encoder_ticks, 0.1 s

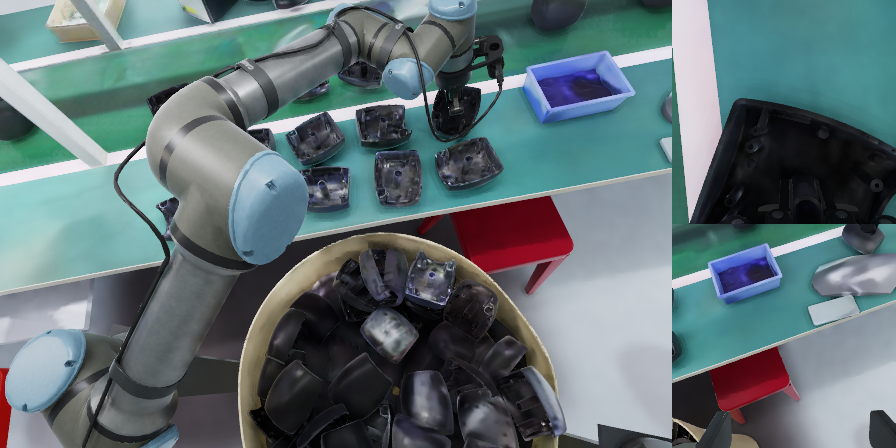R joints -72 -54 -110 -78 84 16, 373 -527 446, 51 3 -86, 1 -100 -4, 87. L joints -119 -149 -46 -63 84 48, 703 -103 50, 12 -21 -97, -97 -21 -8, 18. Camera 76 -7 766, 37 16 -91, 19 -98 -10
1226,1437,794,1165,3004,2231,87,691,350,1520,1336,3009,2595,18

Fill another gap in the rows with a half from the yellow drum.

1226,1437,794,1165,3004,2231,87,692,348,1517,1339,3009,2595,0
